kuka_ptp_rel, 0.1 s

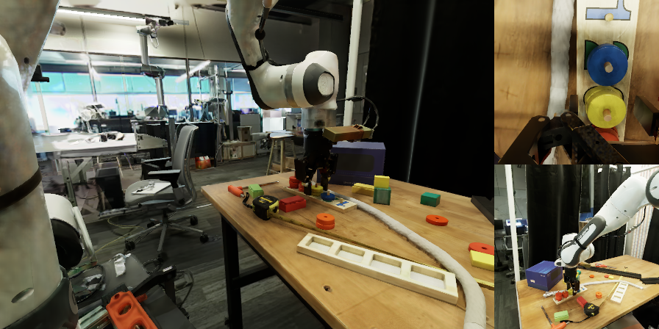R joints 2 26 4 -113 -2 138 -75, 612 66 26, 0 0 -100, -99 14 0, 56. Camera 63 -302 246, 62 75 -22, 76 -65 -3

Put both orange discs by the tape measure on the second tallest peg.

PTP_REL {A1 -0.04, A2 -0.88, A3 0.05, A4 -0.14, A5 0.09, A6 -0.67, A7 -0.04}
GRIP(56.3)
